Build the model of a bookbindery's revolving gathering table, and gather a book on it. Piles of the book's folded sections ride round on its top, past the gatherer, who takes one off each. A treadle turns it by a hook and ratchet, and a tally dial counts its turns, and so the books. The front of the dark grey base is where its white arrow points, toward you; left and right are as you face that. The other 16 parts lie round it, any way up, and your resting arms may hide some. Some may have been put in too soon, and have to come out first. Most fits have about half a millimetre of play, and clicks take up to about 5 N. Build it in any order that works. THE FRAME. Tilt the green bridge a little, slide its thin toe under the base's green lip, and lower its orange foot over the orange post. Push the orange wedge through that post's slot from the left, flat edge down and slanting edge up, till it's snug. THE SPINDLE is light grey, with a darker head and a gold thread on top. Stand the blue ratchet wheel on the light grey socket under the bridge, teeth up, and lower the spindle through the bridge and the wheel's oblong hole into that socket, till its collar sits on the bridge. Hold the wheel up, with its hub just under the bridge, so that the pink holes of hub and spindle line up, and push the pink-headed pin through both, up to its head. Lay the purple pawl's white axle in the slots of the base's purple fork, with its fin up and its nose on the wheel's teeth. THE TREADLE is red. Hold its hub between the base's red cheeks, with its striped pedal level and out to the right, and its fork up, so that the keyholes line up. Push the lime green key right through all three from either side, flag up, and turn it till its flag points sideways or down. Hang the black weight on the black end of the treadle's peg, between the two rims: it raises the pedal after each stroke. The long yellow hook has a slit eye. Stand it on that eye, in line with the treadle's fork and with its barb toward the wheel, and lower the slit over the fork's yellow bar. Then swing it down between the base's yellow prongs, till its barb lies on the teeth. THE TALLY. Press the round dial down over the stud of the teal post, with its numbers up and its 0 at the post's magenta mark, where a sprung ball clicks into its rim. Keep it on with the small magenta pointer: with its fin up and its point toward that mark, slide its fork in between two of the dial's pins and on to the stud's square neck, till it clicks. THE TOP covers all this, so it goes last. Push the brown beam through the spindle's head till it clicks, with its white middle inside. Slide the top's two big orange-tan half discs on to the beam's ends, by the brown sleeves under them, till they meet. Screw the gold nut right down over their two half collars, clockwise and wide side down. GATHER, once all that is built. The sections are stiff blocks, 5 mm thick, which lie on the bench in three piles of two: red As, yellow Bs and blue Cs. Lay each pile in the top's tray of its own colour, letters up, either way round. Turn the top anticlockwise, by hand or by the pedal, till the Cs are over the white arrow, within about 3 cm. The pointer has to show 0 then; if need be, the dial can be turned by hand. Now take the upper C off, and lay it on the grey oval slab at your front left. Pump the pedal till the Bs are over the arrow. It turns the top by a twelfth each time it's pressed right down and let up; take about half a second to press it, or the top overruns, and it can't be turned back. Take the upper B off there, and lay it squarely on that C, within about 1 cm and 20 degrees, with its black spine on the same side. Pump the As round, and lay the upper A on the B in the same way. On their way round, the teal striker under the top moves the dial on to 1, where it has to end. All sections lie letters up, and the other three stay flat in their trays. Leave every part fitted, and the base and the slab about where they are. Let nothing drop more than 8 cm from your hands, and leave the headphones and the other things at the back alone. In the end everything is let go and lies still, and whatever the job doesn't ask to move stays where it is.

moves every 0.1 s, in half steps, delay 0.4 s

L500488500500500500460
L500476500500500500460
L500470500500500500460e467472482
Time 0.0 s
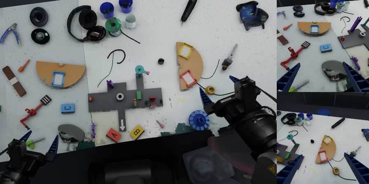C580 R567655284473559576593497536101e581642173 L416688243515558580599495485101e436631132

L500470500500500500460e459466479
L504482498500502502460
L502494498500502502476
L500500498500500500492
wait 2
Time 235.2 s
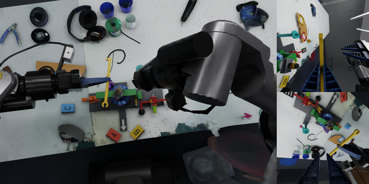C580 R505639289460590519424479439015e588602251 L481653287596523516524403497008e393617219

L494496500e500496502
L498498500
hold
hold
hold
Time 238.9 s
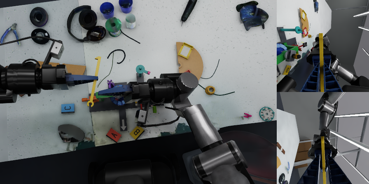C580 R474648275405472490528404502015e562645225 L473649286596526510526404503008e391612221

R492498499e505492514
R494500500
R492498499
R490498499
R490498497
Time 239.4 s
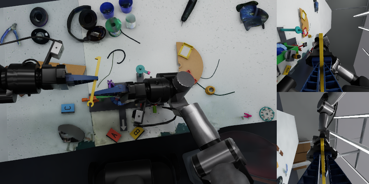C580 R472647275405471488529404502015e561644226 L473649286596526510526404503008e391612221

R490498497
R490498497
R490498497
R492498497
Re508496507
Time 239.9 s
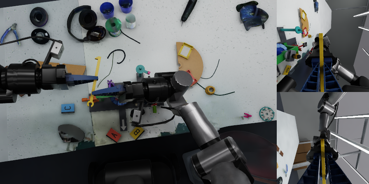C580 R470647275405471488529404502015e561644227 L473649286596526510526404503008e391612221

Re508496507
hold
hold
hold
R502500502500500500485
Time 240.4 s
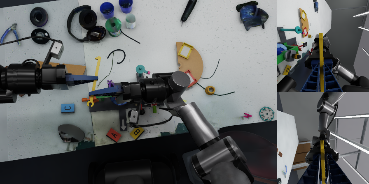C580 R468646274405471488529404502015e561644227 L473649286596526510526404503008e391612221

R502500502500500500485
R502500500500500500494
R502500500500500500494
R500500500500500500494
hold
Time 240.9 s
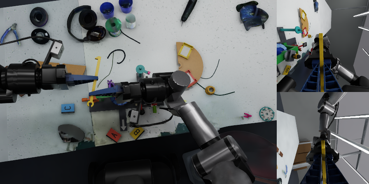C580 R468647274405472487529404502007e561644228 L473649286596526510526403503008e391612221

hold
hold
hold
L500502500500500500514
L500502500500500500508
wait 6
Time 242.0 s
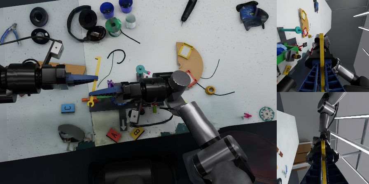C580 R468646274405471487529404502007e561644228 L473649286596526510526404503015e391612221

L488496499
L478492498
L472490500
L476492500
L478488500
L478482498
L478478498
L484484499
L484482499
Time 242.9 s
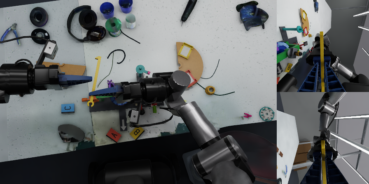C580 R468646274405471487529404502007e561644228 L468647286596526509526403503015e390611220

L482478499
L480476501
L486480499
L494488502
L498494502
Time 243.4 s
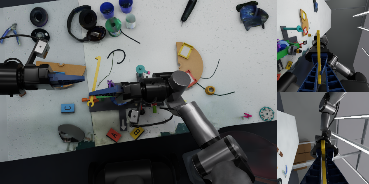C580 R468646274405471487529404502007e561644228 L463643285596526510526404503015e388608219

L500496500
hold
hold
L494506502502500504500e498498500
L476532502505500516500e494492496
